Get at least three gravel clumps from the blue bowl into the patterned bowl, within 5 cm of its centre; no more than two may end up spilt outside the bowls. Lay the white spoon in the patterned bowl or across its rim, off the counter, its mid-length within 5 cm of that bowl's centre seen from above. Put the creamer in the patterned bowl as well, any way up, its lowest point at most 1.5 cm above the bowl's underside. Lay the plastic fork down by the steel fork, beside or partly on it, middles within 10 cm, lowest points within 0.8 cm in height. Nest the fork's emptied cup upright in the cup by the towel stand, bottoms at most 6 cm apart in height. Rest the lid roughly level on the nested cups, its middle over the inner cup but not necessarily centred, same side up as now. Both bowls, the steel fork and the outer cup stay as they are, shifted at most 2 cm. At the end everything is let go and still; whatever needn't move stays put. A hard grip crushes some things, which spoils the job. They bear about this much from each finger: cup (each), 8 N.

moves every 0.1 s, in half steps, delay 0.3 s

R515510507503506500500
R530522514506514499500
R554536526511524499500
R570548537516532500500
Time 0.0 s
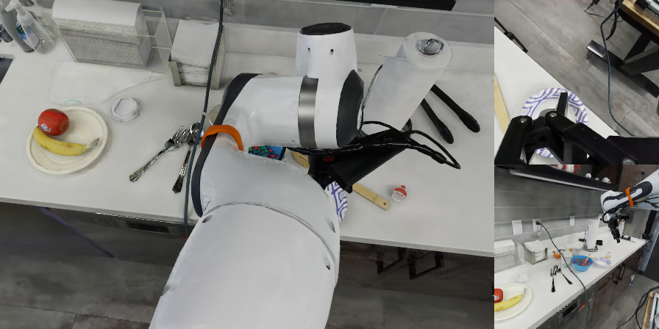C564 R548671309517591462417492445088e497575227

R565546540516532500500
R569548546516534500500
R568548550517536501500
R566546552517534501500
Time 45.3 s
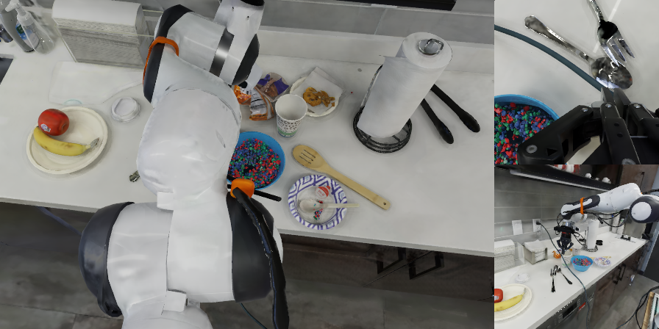C564 R478698380467594489469500595009e489604272

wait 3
R496484502
R492468501
R486448499500500497491
R481428492501500493491
R473412483501500486491
R469400472502500478491
R468412461504498467491
R468430451506496458491
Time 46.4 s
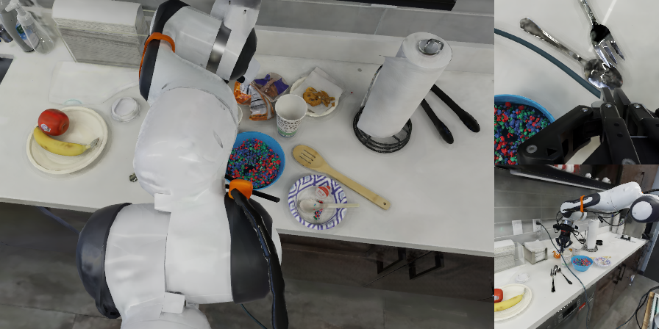C564 R477693382468594492468497595009e488603271

R469450443509494451491
R470464445513494449491
R469472443517494447491
R469474443519492448491
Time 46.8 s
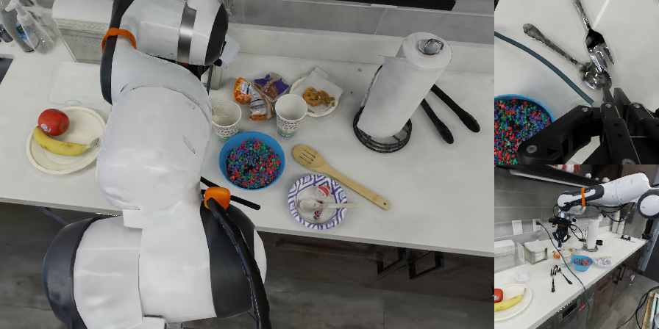C564 R470682381481598496465497594009e483597265

R458488445521488452491
R445502447521482458491
R460506457515486469491
R458516460514484473491
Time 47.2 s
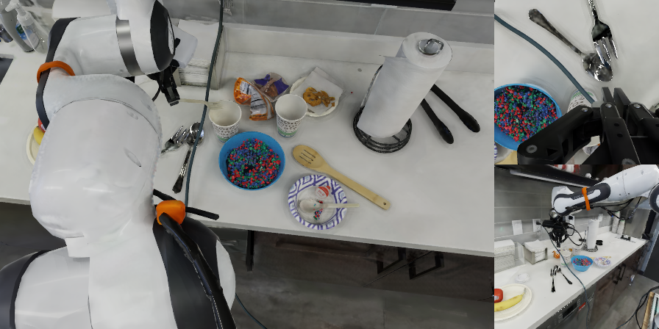C564 R462678377507600504459499591009e476591257

R458518466516482474491
R457518470516480477491
R448528468516480477491
R446536468515480479491
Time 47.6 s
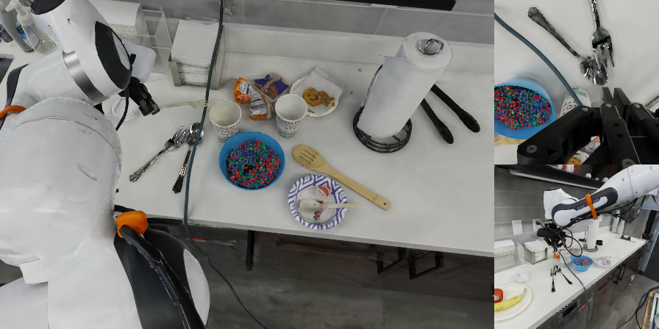C564 R452681373522597513450500586009e471588252

R443542469515480479491
R464530478513486485491
R467540483511488486491
R472550490512488489491
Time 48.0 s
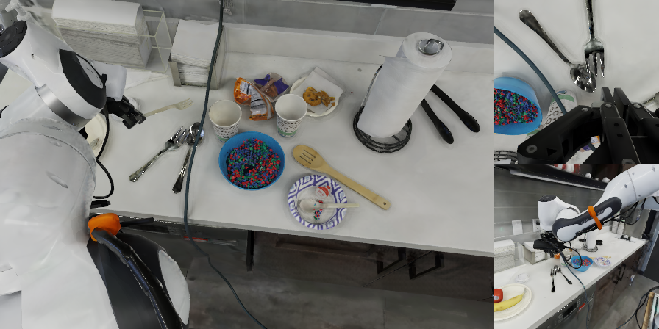C564 R442687370530593522440500580009e467588250

R468564492513488487491
R475552493509490489491
R474560494508492491491
R474562497509492492491
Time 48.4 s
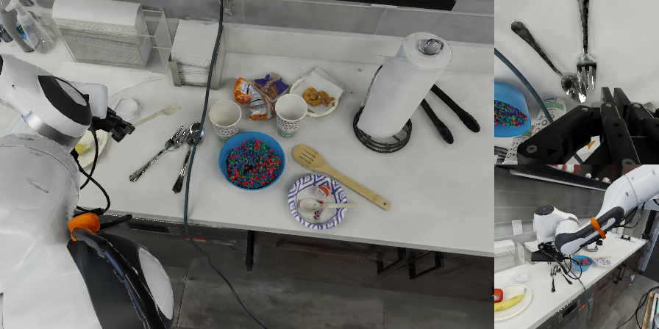C564 R435694367533590529434500575009e463589249

R472572500509492492491
R480556499508494494491
R482556500508494494491
R485550503509494495491
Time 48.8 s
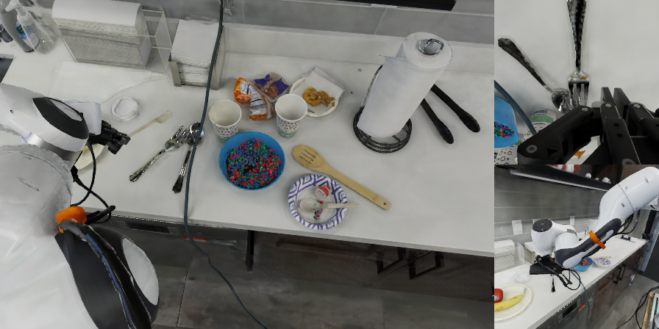C564 R430704366534588533430501571009e459592252

R486546504509494495491
R492544504508496494491
R496538505507498495491
R498530506507498495491
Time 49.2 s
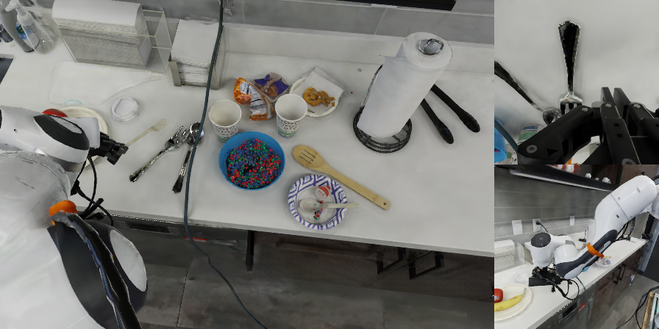C564 R426714365534587535427501569009e455596254

R500518510508498496491
R501512511508500496491
R501508511507500498491
R502508510505500497491
